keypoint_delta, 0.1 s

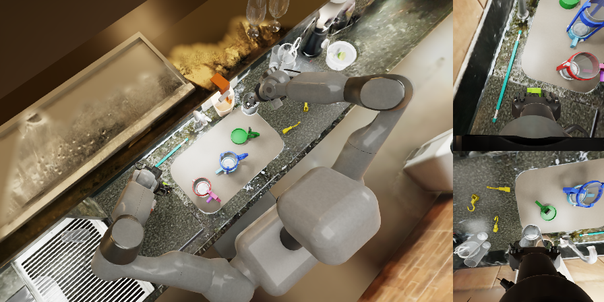R 114 1085 566, -19 94 27, -80 1 -59, 76. L -286 1225 196, 9 98 15, 86 0 -51, 48. Camera 1272, 0 96 29, 100 0 0

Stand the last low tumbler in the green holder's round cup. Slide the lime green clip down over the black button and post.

R495495490461500478530500523 L500500500462500523538500477
